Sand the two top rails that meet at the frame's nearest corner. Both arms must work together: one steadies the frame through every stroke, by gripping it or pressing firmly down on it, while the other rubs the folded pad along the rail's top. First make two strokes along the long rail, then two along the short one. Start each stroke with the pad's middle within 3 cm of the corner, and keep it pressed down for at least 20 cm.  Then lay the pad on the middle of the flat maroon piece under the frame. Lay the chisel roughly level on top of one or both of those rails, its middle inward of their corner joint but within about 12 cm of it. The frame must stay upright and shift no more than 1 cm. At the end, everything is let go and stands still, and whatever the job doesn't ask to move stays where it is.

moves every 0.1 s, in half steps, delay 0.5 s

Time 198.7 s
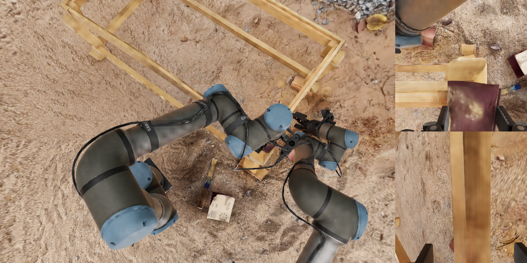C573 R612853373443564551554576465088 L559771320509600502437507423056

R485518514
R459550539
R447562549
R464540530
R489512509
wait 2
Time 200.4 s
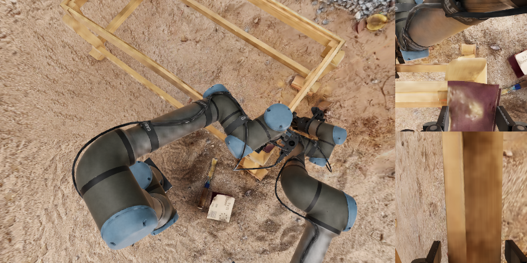C573 R605861379443564551554576465065 L559771320509600502437507423056

hold
hold
L502510501
L502520501
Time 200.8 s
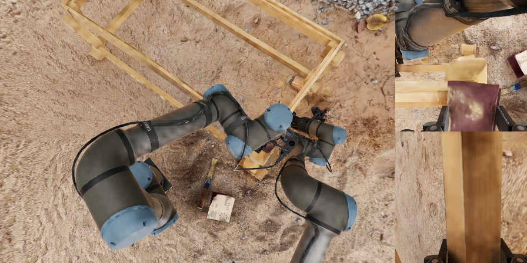C573 R605861379443564552554576465053 L559771320509600502437507423056

L502522501
L500516500
L497508503
L493506505500500497490
L487506510
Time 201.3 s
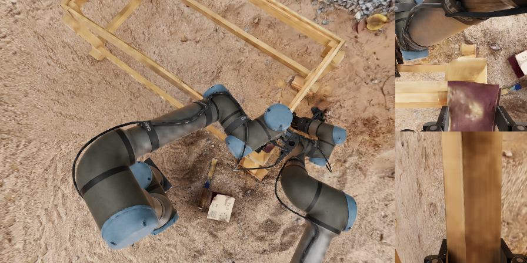C573 R605861379443564552554576465053 L559771320509600502437507423056

L484506513497500497490
L481506516
L479506516497500497490
L476504516498500496490
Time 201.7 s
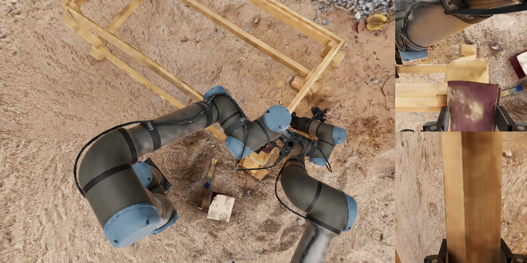C573 R605861379443564551554576465053 L559774320510600502437507423056

L474504518
L475502520497500497490
L475504520
L472504521497500497490
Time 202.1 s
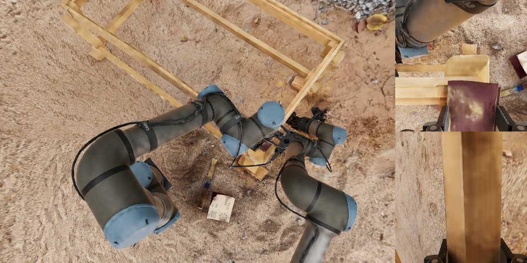C573 R605861379443564551554576465053 L557775323512599500437508422056

L473504519
L473502519497500497490
L473502519
L473502519497500497490
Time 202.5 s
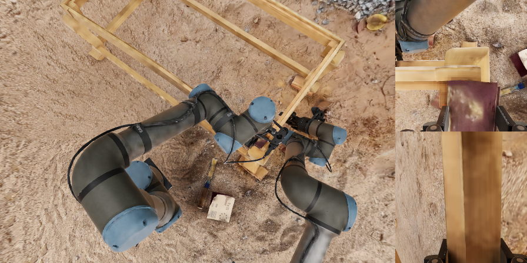C573 R605861379443564551554576465053 L553776326514599499437508422056

L473504519
L473504519497500497490
L473504519
L473504519
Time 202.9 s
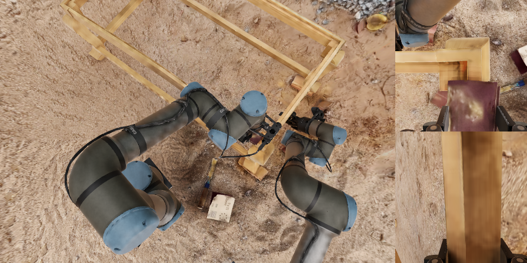C573 R605861379443564551554576465053 L548776330516599497438508422056

L473504519498500499490
L472504521
L473504519497500497490
L473504519
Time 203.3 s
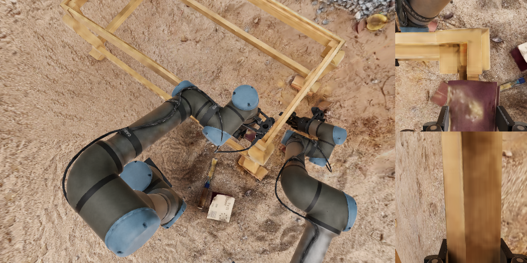C573 R605861379443564551554576465053 L544776333518598496438508422056

L472502518497500497490
L473502519
L474502518497500497490
L476502519
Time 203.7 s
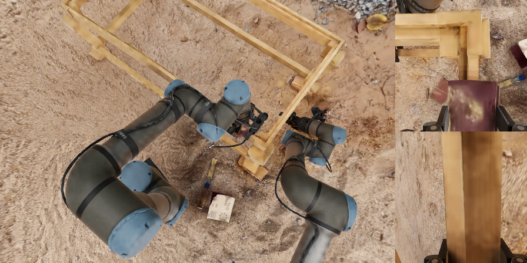C573 R605861379443564551554576465053 L540776337519598495438508422056

L473504519497500497490
L473504519
L472504518497500497490
L474502518
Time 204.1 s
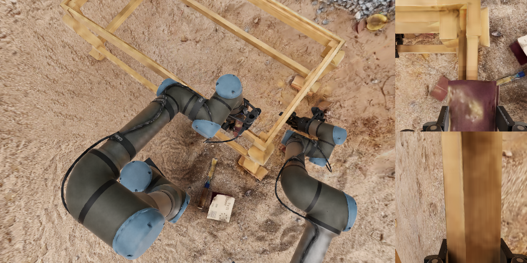C573 R605861379443564551554576465053 L535777341521598493438508422056

L473502519497502497490
L473504519
L473504519497500497490
L474504518
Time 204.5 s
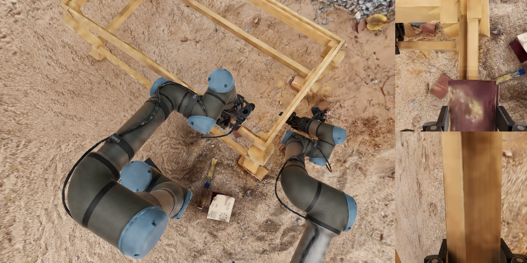C573 R605861379443564551554576465053 L531777344523597492438508422056

L473502519
L473502519498500499490
L474502518
L484502510497500497490
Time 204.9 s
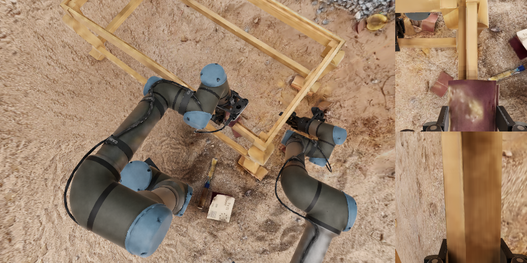C573 R605861379443564551554576465053 L526777348524596490437508423056

L484504510
L484504510
L481504513498500499490
L484502510
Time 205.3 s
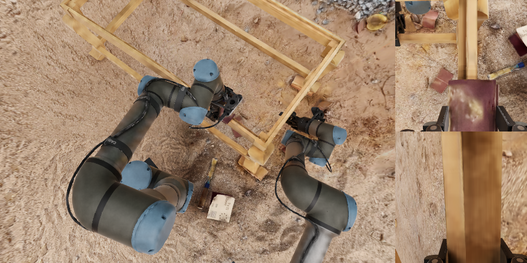C573 R605861379443564551554576465053 L522777351525596490438508422056

L484502510
L485502508
L487502510498502499490
L492502506
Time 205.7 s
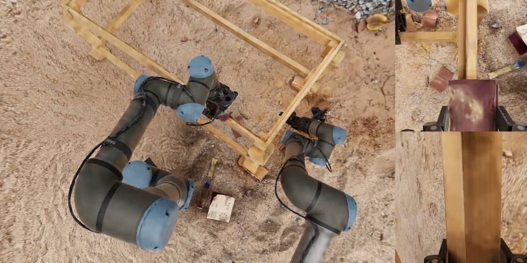C573 R605861379443564551554576465053 L519778353527596488438508422056

L489494506
L489486506
L489474506
L495468503
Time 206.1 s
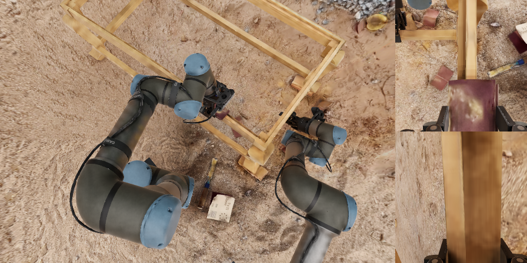C573 R605861379443564551554576465053 L517778355528595488438508422056

L496476502
L499490502
hold
hold
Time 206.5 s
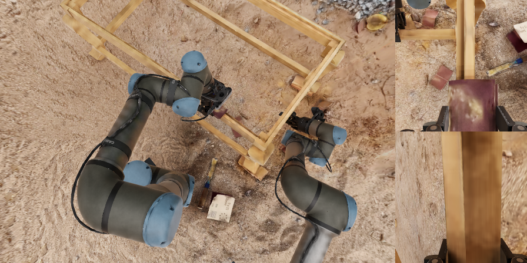C573 R605861379443564551554576465053 L515777356528595487437508422056

hold
hold
L523498491
L581496464498498493490
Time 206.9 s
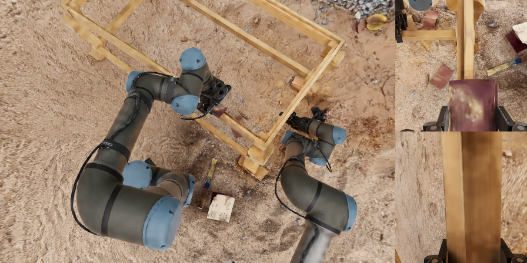C573 R605861379443564551554576465053 L514773356528595487437508422056

L650494421493498484490
L696492370485500477490
L697490335481504479490
L664490330479504482490
L605490374485504487490
L546496437492502493490
L510500482
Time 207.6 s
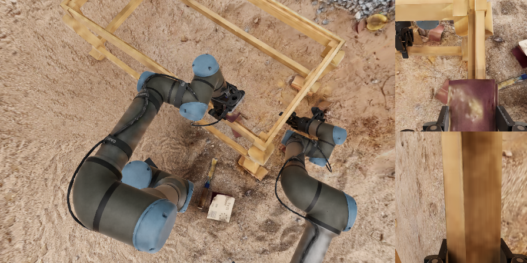C573 R605861379443564551554576465053 L532772347534593485439510422056

hold
hold
hold
L500512500
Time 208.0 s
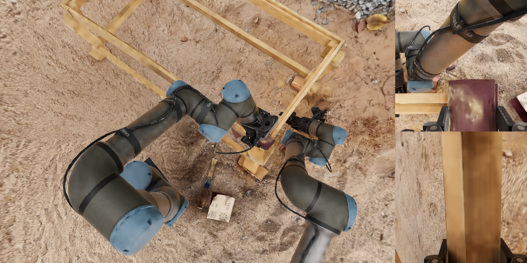C573 R605861379443564551554576465053 L559771321543586474438508422056

L500524500
L502524501
L503516500
L499508502
L493506505497500497490
L487506510
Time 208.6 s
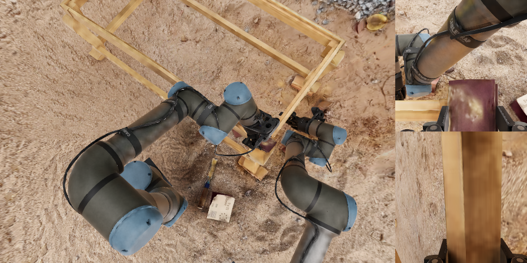C573 R605861379443564551554576465053 L560772320543586474437508422056

L483508514
L480508514498500499490
L477508517497500497490
L473508519
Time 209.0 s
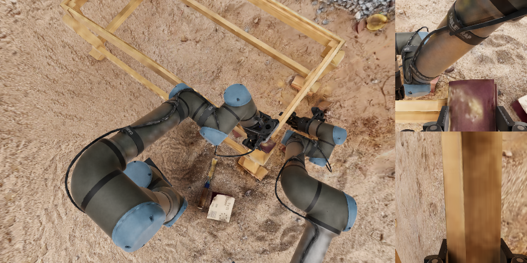C573 R605861379443564551554576465053 L560774320544586474437508422056

L472508521496500499490
L472506521
L473506519497500497490
L473506519497500497490
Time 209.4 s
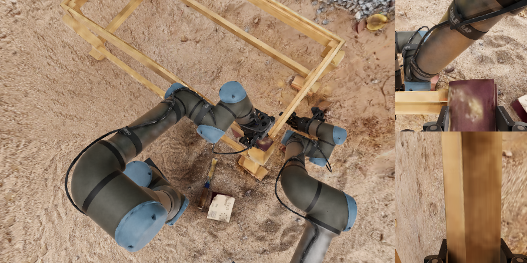C573 R605861379443564551554576465053 L557775322546585472438508422056

L472506521
L472504521497500497490
L473504519
L473504519497500497490
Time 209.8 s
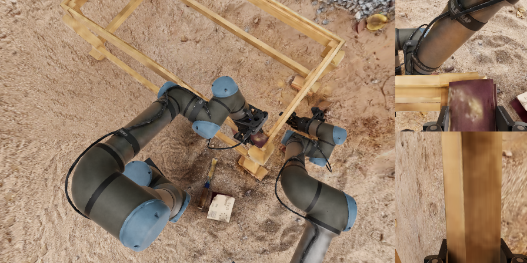C573 R605861379443564551554576465053 L553775326547583471438508422056

L473504519
L472504521497500497490
L473504519
L472504521497500497490
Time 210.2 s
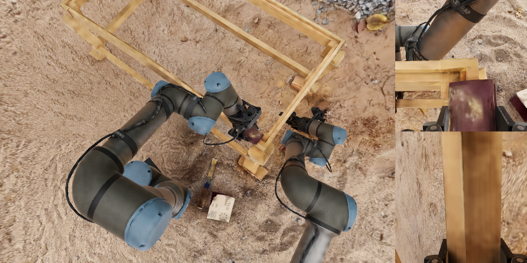C573 R605861379443564551554576465053 L549776329548582469438508422056

L473506519497500497490
L472504521
L475504520497500497490
L472504521
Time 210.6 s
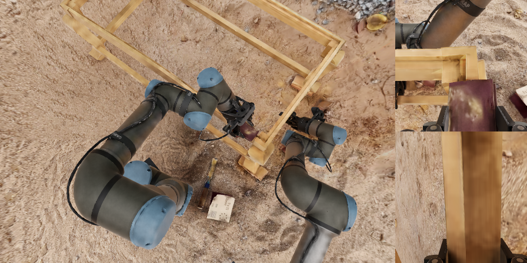C573 R605861379443564551554576465053 L544776333550580468438508422056

L473504522497500497490
L473504522497500497490
L475502520497500497490
L475502520497500497490
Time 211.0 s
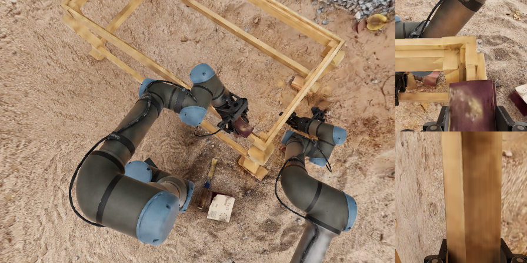C573 R605861379443564551554576465053 L540776336552579466438508422056

L473502522498502496490
L473502522
L473502522497500497490
L475504520
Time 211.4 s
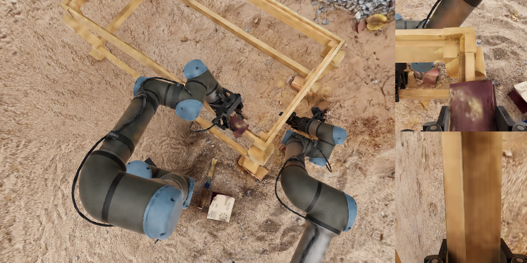C573 R605861379443564551554576465053 L535776340554577465438508422056

L473504522497500497490
L473504522
L472502523498500496490
L473502522
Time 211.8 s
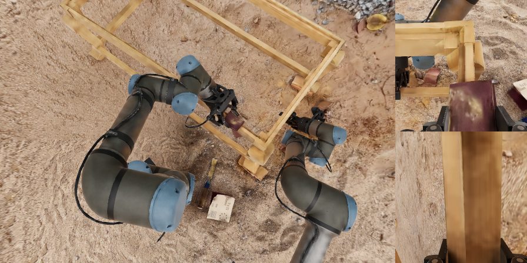C573 R605861379443564551554576465053 L531776343555575463437508422056

L473502522497500497490
L475504520497502497490
L473504522
L473504522497500497490
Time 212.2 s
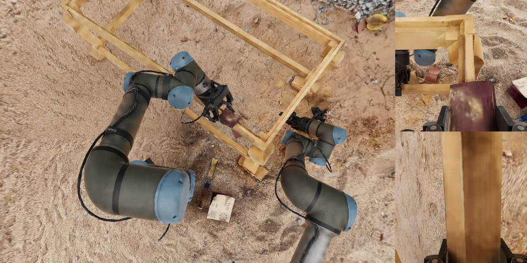C573 R605861379443564551554576465053 L527777347557573462438508422056

L473502522
L475502520497500497490
L475502520
L483502514
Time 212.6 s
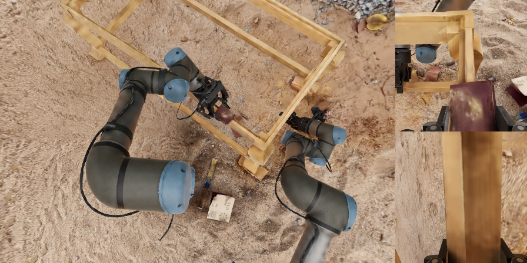C573 R605861379443564551554576465053 L522777350558571461438508422056

L485494511
L488486508
L489474506498484499490
L493470505497468497490
